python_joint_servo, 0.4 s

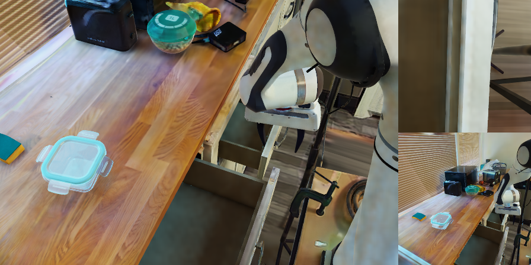R joints -9 11 -45 -147 10 145 73, 211 -338 113, -14 14 -98, -99 2 14, 85. Camera 207 363 928, 22 -62 -75, -94 -34 0
arm.servo_j([-0.160, 0.198, -0.793, -2.570, 0.179, 2.532, 1.280])
arm.gripper.move(0.085)

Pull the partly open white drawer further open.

arm.servo_j([-0.137, 0.154, -0.839, -2.608, 0.099, 2.523, 1.333])
